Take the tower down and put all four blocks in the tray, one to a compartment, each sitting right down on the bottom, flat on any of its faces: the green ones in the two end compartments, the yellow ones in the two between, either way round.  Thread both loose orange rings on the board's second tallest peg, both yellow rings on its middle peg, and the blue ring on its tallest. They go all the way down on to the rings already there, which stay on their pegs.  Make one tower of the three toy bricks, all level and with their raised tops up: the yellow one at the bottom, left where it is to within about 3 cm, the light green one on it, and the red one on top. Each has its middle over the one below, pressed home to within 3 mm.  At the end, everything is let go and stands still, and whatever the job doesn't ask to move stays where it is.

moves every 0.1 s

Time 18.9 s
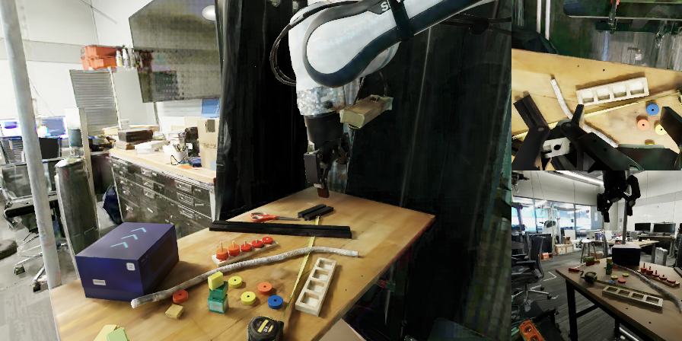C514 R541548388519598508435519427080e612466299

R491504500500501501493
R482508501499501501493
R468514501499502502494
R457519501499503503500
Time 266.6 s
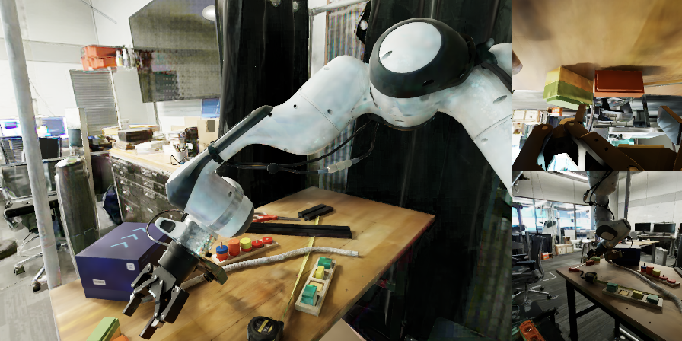C514 R436602357446564445572500430076e562494363

R500499498
R501499498
R501499499
R502499499
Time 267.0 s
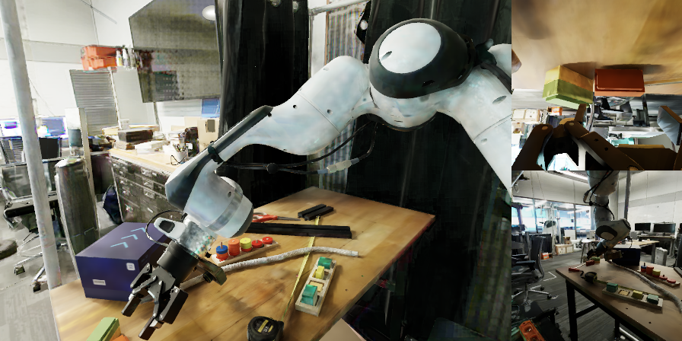C514 R435602356446564445572500430076e561495363

R502500500
R502500500
R500504498
R498509497
R495516495
R493521494
R492522494
R492521496
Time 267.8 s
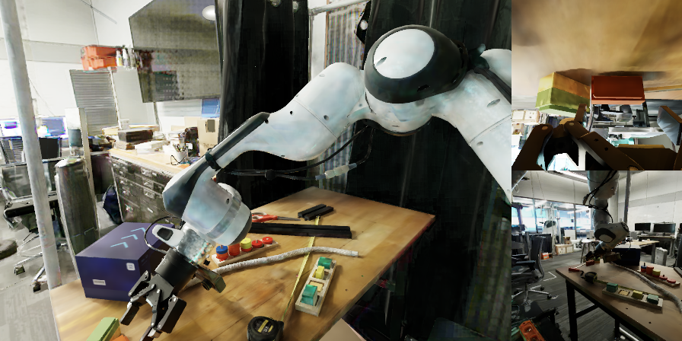C514 R434606354446564445572500430076e560497364

R492519498
R492516500
R493515500
R493515500
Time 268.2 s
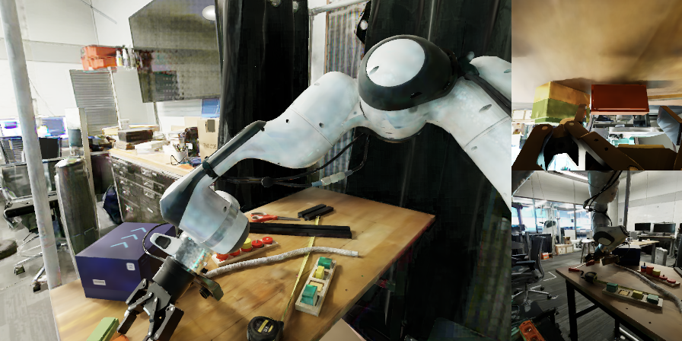C514 R433610353446563444571499430076e558499365

R494514500
R497512500
R499511501
R500508502
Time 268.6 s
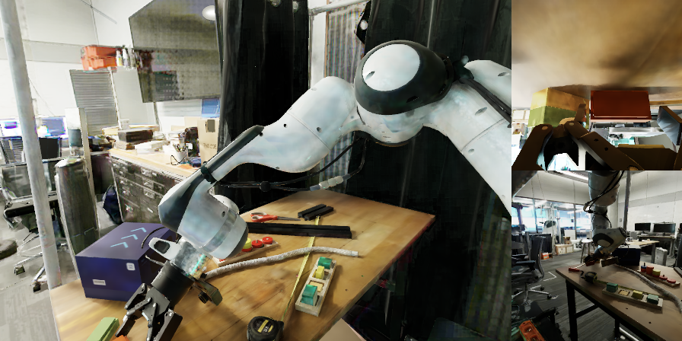C514 R432612352446563444571499430076e557501366

R500507502
R499506502
R499506502
R499505502
R499505502
R499505502
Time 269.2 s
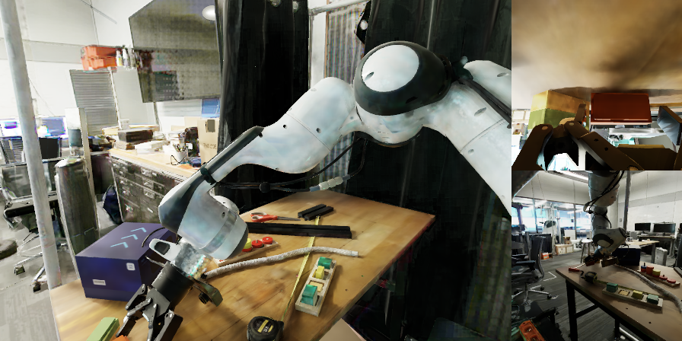C514 R433612352446564445571500430076e557501366

R499504502
R499503501
hold
hold
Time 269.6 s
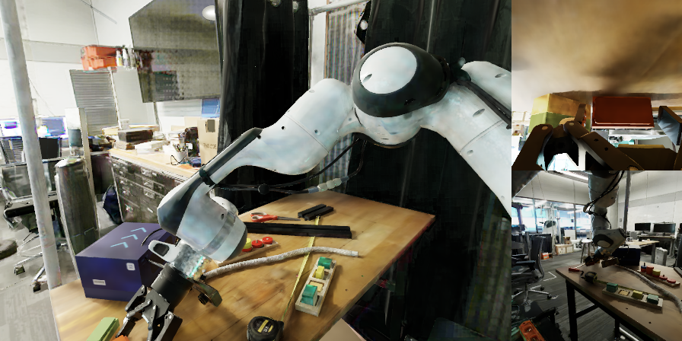C514 R432613353446564445572500430076e556501366

hold
hold
hold
hold
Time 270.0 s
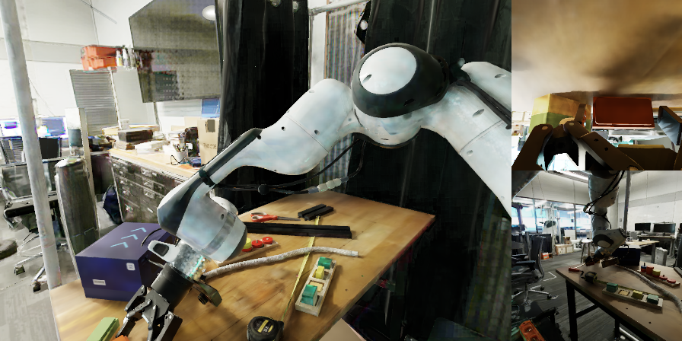C514 R432613353446564445572501430076e556502366

R501499500500501500460
R501499500500501500460
R501499500500501500460
R501499499499500500460
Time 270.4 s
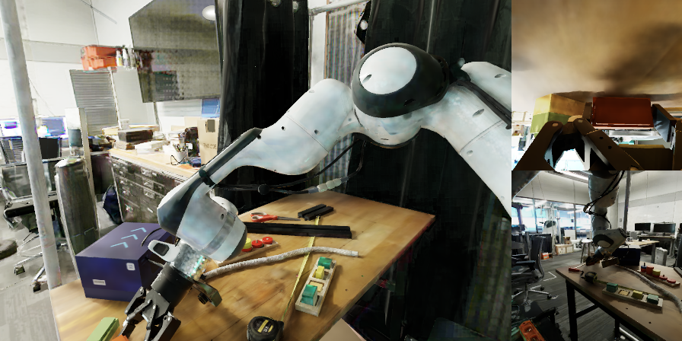C514 R432613353446564446572501430063e556502366

R501499499499500500460
R501499499499500500460
R501499499499500500460
R501499499
R501499499
R501499499
R501499499
R503492498
R504484498
R504467498500502500490
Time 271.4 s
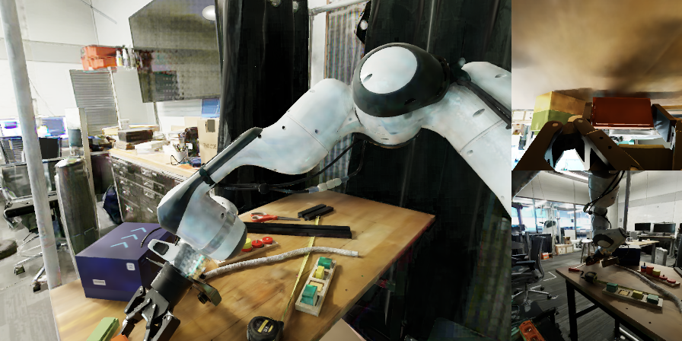C514 R432613353446564445572501430063e556502366

R505451499500503499490
R507442501503510496490
R509438502505517493490
R511441503507522491490
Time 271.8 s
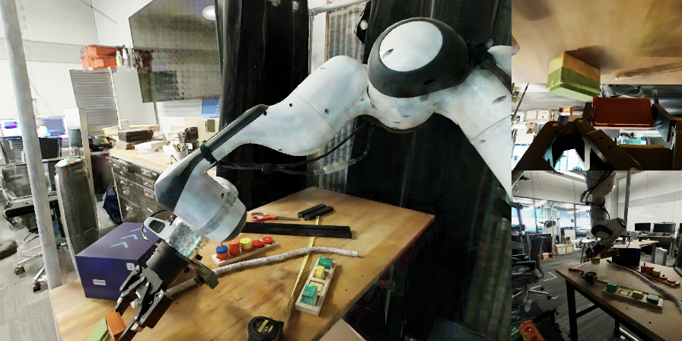C514 R430600354442564449566500425063e560495362

R512447503508525489490
R513462504508526488490
R511475504508527488490
R511486504507528488490
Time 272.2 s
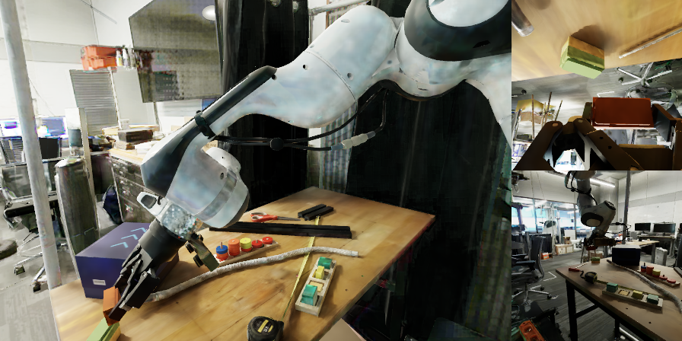C514 R430587355439573469544499410063e563482348

R510493505506528488490
R509495505506528488490
R508494506505527489490
R507492506505527489490
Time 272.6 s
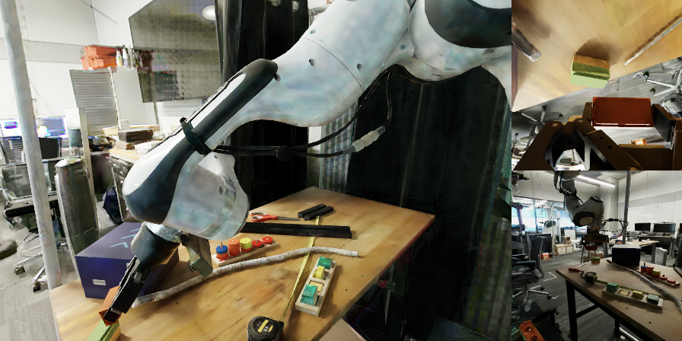C514 R430588355443581488518498402063e561478337

R506491505504527490490
R506490505503528490490
R506490504501528491490
R506490503500528491490
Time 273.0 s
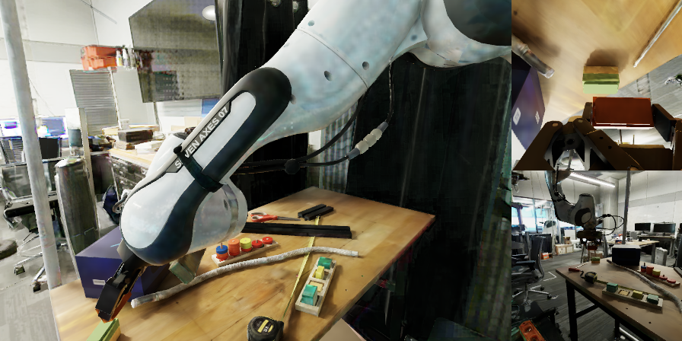C514 R430587356451587505491500400063e558477327

R506492502499527490490
R506492502498527489490
R503491503497527490490
R501491504496527490490
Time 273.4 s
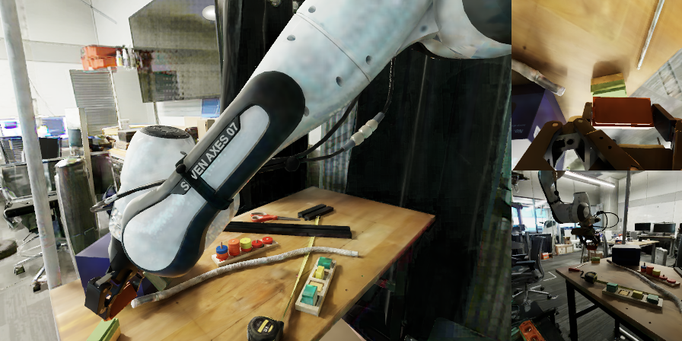C514 R432586357462591514465500406063e557477321

R500493504496527490490
R498495504496527490490
R496497504496527490490
R495499504496527490490
